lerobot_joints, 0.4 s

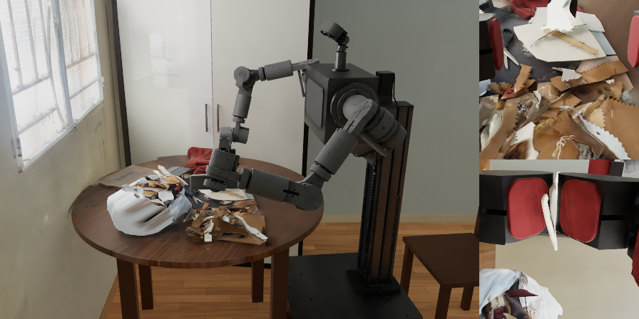R joints -14 75 -64 -68 -108 69 103, 444 -11 183, 13 99 -3, 1 3 100, 2. L joints -130 -75 101 -70 -90 97 72, 458 111 197, -10 -93 -34, -99 11 -2, 106. Camera 561 1777 880, -10 -93 -34, -99 10 0
{"right_j1.pos": -14.2, "right_j2.pos": 75.2, "right_j3.pos": -63.7, "right_j4.pos": -68.0, "right_j5.pos": -107.6, "right_j6.pos": 68.7, "right_j7.pos": 102.9, "right_grip.pos": 2, "left_j1.pos": -129.8, "left_j2.pos": -75.1, "left_j3.pos": 100.7, "left_j4.pos": -69.9, "left_j5.pos": -90.4, "left_j6.pos": 97.1, "left_j7.pos": 72.1, "left_grip.pos": 100}

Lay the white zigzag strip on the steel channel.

{"right_j1.pos": -15.1, "right_j2.pos": 75.2, "right_j3.pos": -63.9, "right_j4.pos": -66.8, "right_j5.pos": -108.3, "right_j6.pos": 70.3, "right_j7.pos": 103.4, "right_grip.pos": 2, "left_j1.pos": -130.1, "left_j2.pos": -75.5, "left_j3.pos": 100.6, "left_j4.pos": -68.5, "left_j5.pos": -90.7, "left_j6.pos": 97.4, "left_j7.pos": 74.2, "left_grip.pos": 100}
